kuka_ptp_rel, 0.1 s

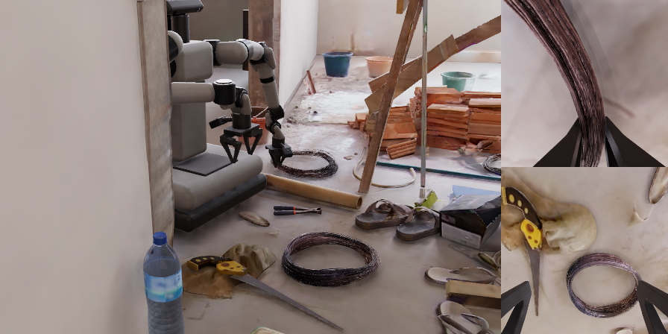R joints -34 66 -31 -125 -20 -53 -91, 356 -175 332, -1 1 -100, 0 100 1, 89. L joints -3 90 -65 -80 40 2 -15, 65 541 27, -3 2 -100, -55 -84 0, 18. Camera 1239 -1474 866, -52 79 -34, 84 55 0

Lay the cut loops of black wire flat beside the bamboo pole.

L: PTP_REL {A1 -0.01, A2 -0.14, A3 -0.06, A4 0.21, A5 -0.03, A6 0.32, A7 0.25}
L: GRIP(0.0)
